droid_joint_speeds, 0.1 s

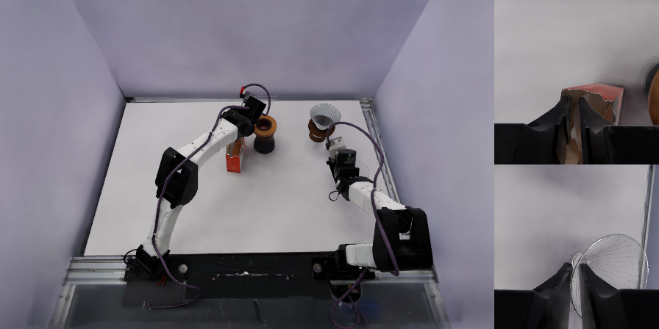R joints 2 78 34 1 17 -21, 333 -353 69, 72 -26 -65, 8 -89 45, 7. L joints -37 130 118 -42 -37 -15, 490 57 132, 74 20 -64, -2 -95 -32, 7. Camera -164 13 953, 51 -1 -86, -1 -100 0

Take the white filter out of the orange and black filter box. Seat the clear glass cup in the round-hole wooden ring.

[0.00, 0.00, 0.00, 0.00, 0.00, 0.00, 1.00, -0.01, 0.00, 0.01, 0.00, 0.00, -0.02, 0.92]
